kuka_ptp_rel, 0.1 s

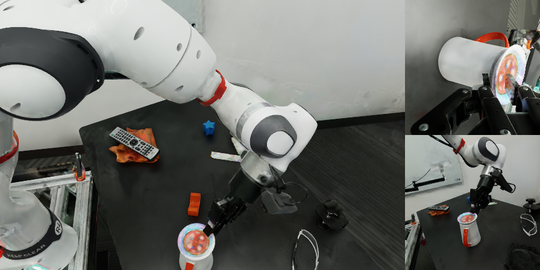R joints 0 26 0 -111 -19 93 -105, 424 -79 130, -65 -32 -69, -63 -27 72, 25. Camera 342 -359 784, 14 66 -74, 98 -20 0

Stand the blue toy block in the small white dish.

PTP_REL {A1 0.23, A2 0.52, A3 0.18, A4 1.81, A5 0.23, A6 -1.36, A7 -0.10}
GRIP(30.4)
